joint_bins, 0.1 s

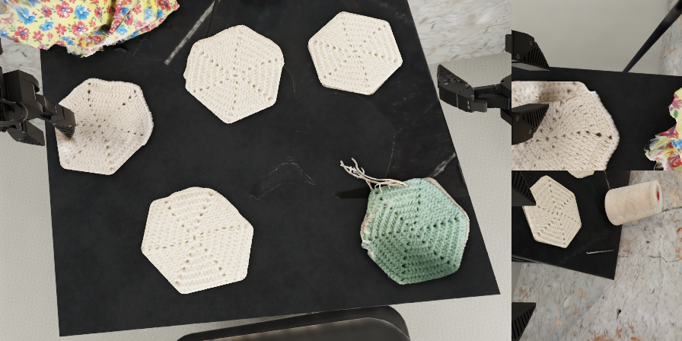R joints 4 -15 -21 -138 11 73 50, 484 -342 136, 78 23 -58, 28 -96 -1, 108. L joints 89 130 75 -63 145 63 46, 506 338 34, 1 0 -100, 11 -99 0, 43. Camera 136 -19 853, 29 2 -96, -14 -99 -6

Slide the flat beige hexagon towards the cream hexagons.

128 128 128 128 128 128 128 255 129 129 128 129 126 128 126 101
